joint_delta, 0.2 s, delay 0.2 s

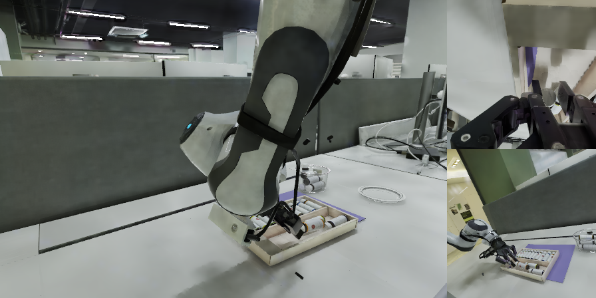R joints 62 53 -41 -113 0 129 121, 504 66 38, -14 -65 -75, 99 -14 -6, 21. Camera 150 499 354, 80 -55 -22, -57 -82 -2

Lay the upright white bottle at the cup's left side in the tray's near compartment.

R492511509501509519500480
